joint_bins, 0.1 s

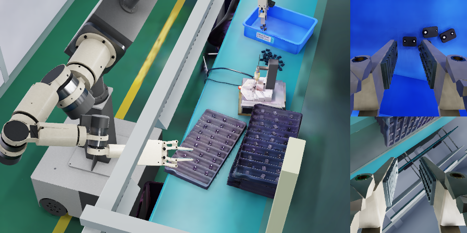R joints 70 1 122 120 133 2 -15, 592 -468 289, 81 49 -32, -22 77 60, 24. L joints -52 40 44 -63 -112 64 -3, 640 667 40, 9 5 -99, -3 -100 -5, 25. Base. Head 0 60. Camera 924 -1649 1761, -21 66 -72, 95 30 0

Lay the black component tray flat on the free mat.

128 128 128 128 128 128 128 82 128 128 128 128 128 128 128 106 128 128 128 128 128
